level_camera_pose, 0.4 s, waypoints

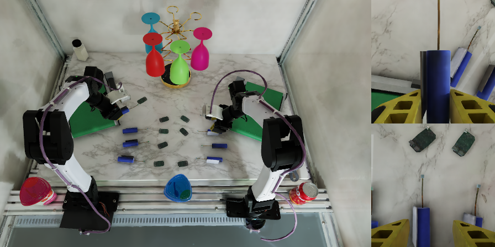R 141 877 499, -52 85 8, 2 -9 100, 40. L -255 849 525, 38 92 13, 55 -11 -83, 22. Camera 946, 3 87 49, 100 -3 0
R535719375448585508502491600040 L436712381538592513555489417022

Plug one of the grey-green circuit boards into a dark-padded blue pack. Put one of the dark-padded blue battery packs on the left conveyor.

R537722371451587500501501600040 L422712387523592531585496447000
